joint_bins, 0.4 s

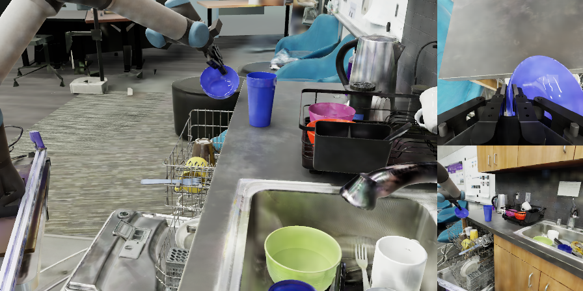R joints -151 -46 71 -145 -108 53, 713 470 787, 56 -3 -83, -40 -88 -24, 7. Camera 260 -987 1146, 26 88 -40, 96 -29 0

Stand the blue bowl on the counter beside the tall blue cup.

118 147 102 145 80 45 0
